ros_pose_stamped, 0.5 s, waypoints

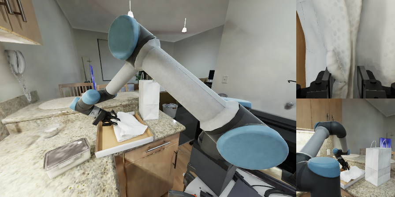R 523 317 -53, -4 -77 -64, 4 63 -77, 24. Camera -130 440 323, 82 -50 -29, -52 -86 1
pose: {position: {x: 0.5233, y: 0.3168, z: -0.0534}, orientation: {x: -0.027, y: -0.904, z: 0.426, w: 0.010}}
gripper: {position: 0.0240}

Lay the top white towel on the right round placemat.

pose: {position: {x: 0.5209, y: 0.3175, z: -0.0523}, orientation: {x: -0.025, y: -0.905, z: 0.425, w: 0.011}}
gripper: {position: 0.0000}
